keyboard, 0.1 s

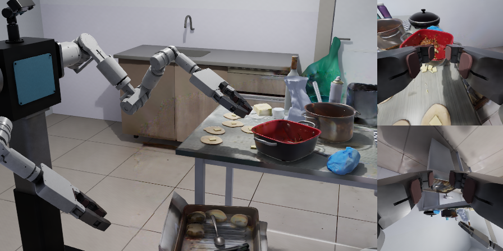R -291 797 1232, 61 74 29, -36 -8 93, 54. L 252 564 1707, 74 50 -45, -52 1 -85, 40. Base. Head 20 57. Camera 734, 0 34 94, 100 0 0

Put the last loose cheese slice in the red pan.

R> z3 L> z9
